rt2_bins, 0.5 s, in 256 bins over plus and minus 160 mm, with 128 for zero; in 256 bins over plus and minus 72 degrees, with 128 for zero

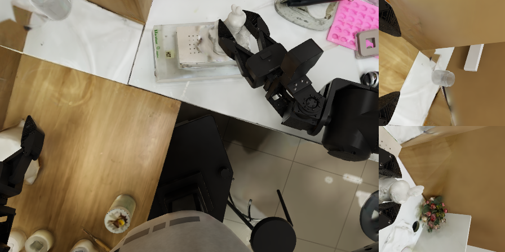R 417 -291 192, 91 15 -38, 16 -99 -1, 40. L 372 220 211, 80 -13 -59, -16 -99 1, 92. Camera 277 -105 710, -10 -4 -99, -34 -94 7

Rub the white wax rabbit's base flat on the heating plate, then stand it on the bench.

0 134 153 129 128 128 128 200 128 128 128 128 128 128 0
